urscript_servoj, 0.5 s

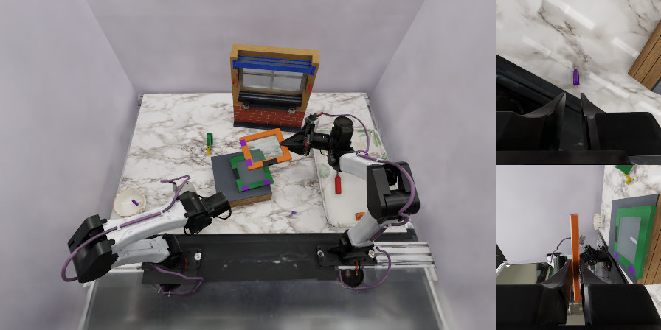R joints 7 96 47 39 -67 81, 337 -93 210, 27 96 -7, -2 -7 -100, 10. L joints -58 62 35 -65 -26 -90, 110 215 50, 36 25 -90, 52 -85 -3, 22. Camera -167 47 949, 50 -1 -87, -2 -100 0
servoj([0.1161, 1.6780, 0.8249, 0.6793, -1.1765, 1.4063]) # right
rq_move(225) # right
servoj([-1.0170, 1.0742, 0.6136, -1.1319, -0.4546, -1.5670]) # left
rq_move(186) # left

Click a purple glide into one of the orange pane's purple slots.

rq_move(255) # right
servoj([-1.0181, 1.1103, 0.6483, -1.1758, -0.4857, -1.7129]) # left
rq_move(189) # left
